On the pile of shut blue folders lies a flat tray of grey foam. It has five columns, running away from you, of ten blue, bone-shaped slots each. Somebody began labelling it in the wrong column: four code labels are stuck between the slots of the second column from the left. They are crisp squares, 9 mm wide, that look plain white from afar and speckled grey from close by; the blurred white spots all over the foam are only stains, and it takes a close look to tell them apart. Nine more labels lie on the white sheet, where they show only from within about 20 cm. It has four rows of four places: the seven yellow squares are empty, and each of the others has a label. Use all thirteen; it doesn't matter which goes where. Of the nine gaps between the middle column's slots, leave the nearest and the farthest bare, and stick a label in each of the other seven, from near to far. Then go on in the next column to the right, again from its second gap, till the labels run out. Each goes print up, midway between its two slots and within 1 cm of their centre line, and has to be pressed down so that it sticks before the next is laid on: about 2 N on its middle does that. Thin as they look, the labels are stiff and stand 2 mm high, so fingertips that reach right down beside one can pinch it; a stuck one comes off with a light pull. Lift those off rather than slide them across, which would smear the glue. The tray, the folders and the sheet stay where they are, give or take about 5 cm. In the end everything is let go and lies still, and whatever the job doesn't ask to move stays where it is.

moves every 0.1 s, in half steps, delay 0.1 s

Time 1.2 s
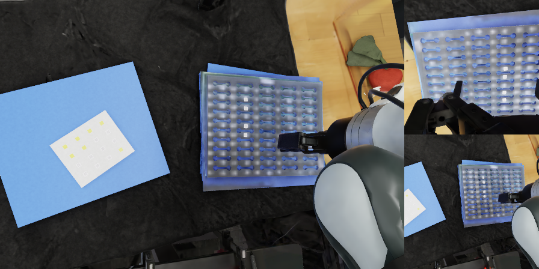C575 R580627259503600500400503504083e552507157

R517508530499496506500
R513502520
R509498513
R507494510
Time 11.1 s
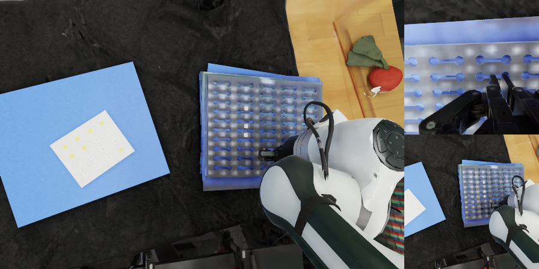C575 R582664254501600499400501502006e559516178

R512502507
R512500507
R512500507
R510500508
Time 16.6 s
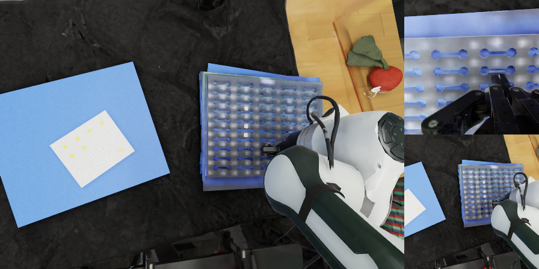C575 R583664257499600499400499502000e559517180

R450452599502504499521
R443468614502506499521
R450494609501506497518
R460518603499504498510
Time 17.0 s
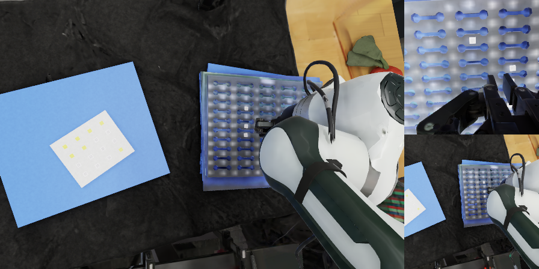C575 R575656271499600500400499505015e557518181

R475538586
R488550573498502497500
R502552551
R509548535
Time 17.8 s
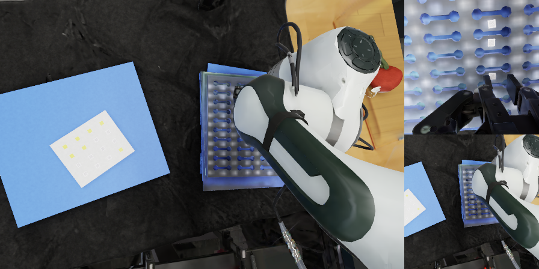C575 R568665285498600499400498508021e556528194

R511494495
R511492495
R511492495
R513494494
R513492494
R511492495
R511494495
R510494493
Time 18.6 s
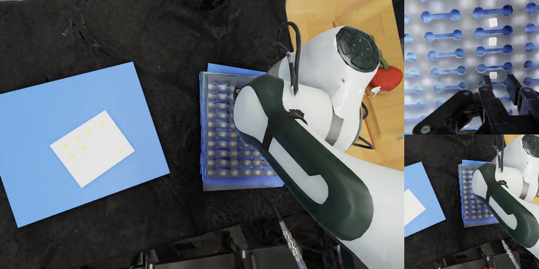C575 R569665286499600499400499507021e556528194

R507496493
R504500492
R504500495
hold
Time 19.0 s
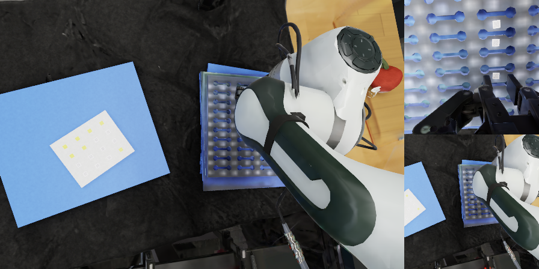C575 R570664285500600499400500507021e556527193

hold
hold
hold
hold
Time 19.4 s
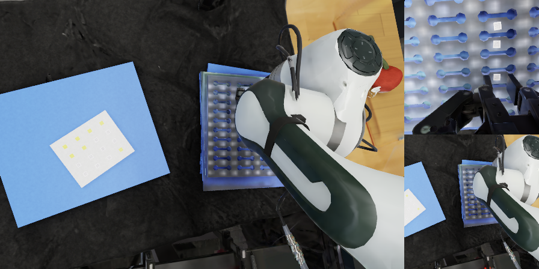C575 R570664285500600499400500507021e556527193

hold
R499508503
R501514502
R501516502
R501520502
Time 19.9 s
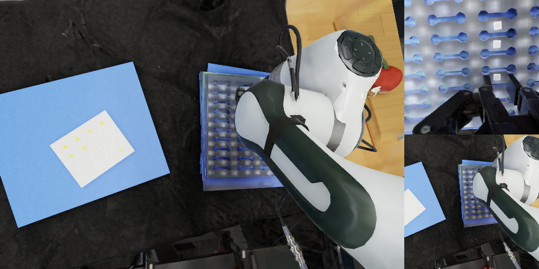C575 R570664284500600500400500507021e556527193

R501524504
R501526504
R502530506
R502532506
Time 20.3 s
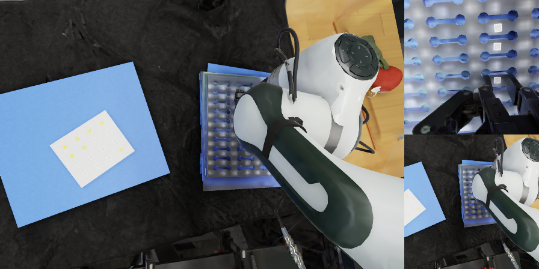C575 R570665284500600500400500507021e556527193

R501532509
R500500500
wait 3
R500502500500500500493
R500504500500500500493
R500504500500500500481
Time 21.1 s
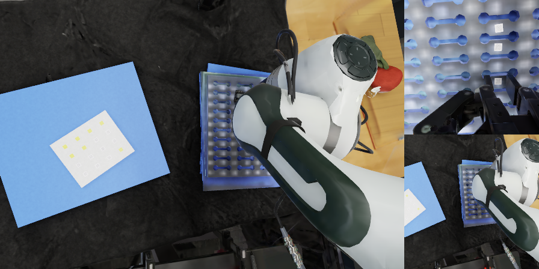C575 R570666284500600500400500507016e556527194

R497504499500500500486
R497504499500500500489
R497504499500500500494
R497504499500500500494
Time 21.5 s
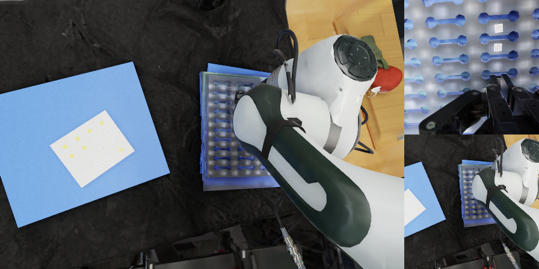C575 R570666284500600500400500507006e557527193

R497504499500500500494
R497504499
R497504499
R497504499
hold
R498486501
R498470501
R516454473
R533440445500496500494
R550446412
R563456392498492501494
R564474393498492501494
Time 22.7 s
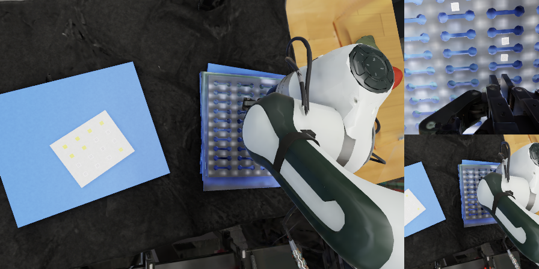C575 R574662278501600500400501507006e557523188

R558490402501490502494
R541506428501492502494
R526518449501492502494
R514518474501494502494
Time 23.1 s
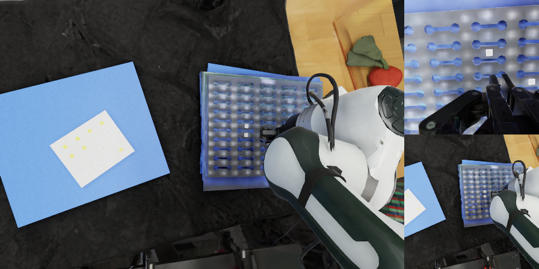C575 R582662264501600499400501504006e559518181

R509516492
R507508503
R508506509
R509504511
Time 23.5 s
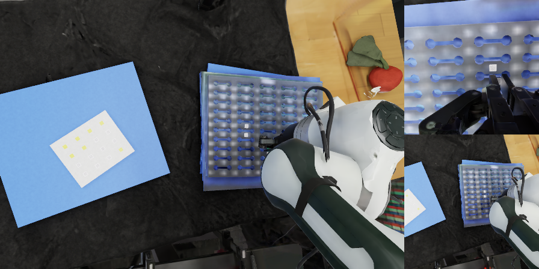C575 R582665260501600499400501504006e559518181

R509504511
R509502511
R509502511
R509500511
R509500511
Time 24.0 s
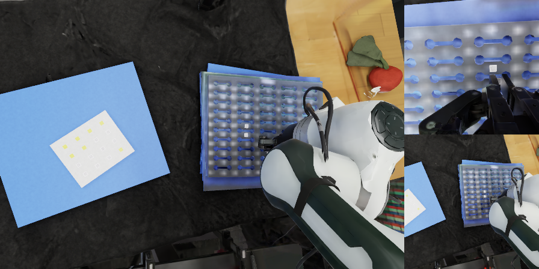C575 R582665260501600499400501503006e560519181

R509500511
R508500509
R505500508
R502500506
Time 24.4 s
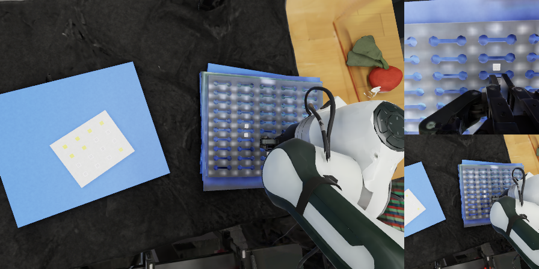C575 R584665261501600499400501502006e560519181

R498500504
R497500502
hold
hold
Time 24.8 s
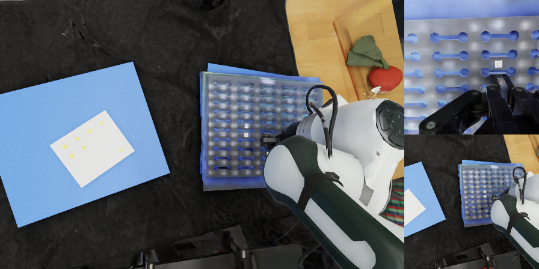C575 R584665262500600500400500502006e560519182

R496498498
R496498498
R496498498
R496498498
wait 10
R500498500500500500514
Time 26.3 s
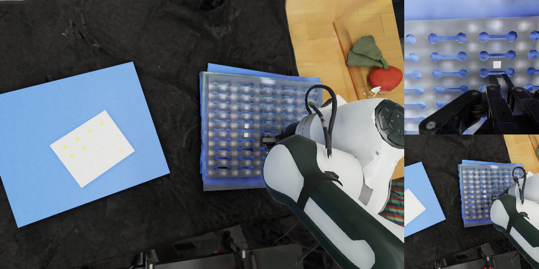C575 R583665262500600499400500502006e560519182

R500498500500500500505
R500498500500500500510
hold
hold
